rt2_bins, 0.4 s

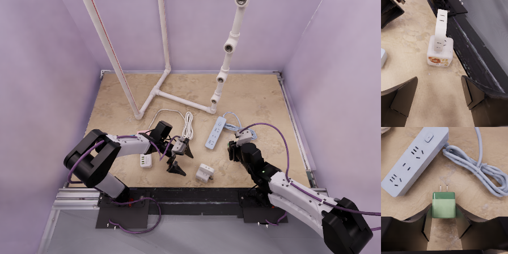R 227 -200 40, 83 21 -52, 25 -97 1, 41. L 135 18 59, -42 -86 -30, -91 39 15, 87. Camera -108 10 855, 48 0 -88, 0 -100 0

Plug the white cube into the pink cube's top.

0 128 128 128 128 128 128 255 124 122 122 125 119 118 0
